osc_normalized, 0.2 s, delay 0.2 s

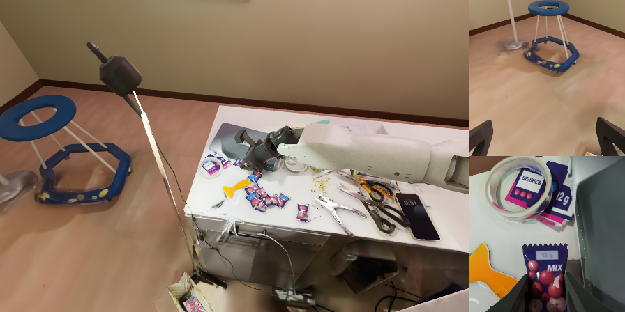R 568 -364 65, 55 25 -79, 40 -92 -1, 32. L 440 249 87, 93 0 -36, -1 -100 -2, 89. Base. Head -40 48. Camera 185 8 697, 51 -43 -74, -64 -76 0

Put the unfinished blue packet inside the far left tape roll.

[0.109, 0.106, -0.003, 0.004, 0.004, 0.125, 0.43, 0.000, 0.000, 0.000, 0.000, 0.000, 0.000, -0.98, 0.000, 0.000, 0.000, 0.000, 0.000]
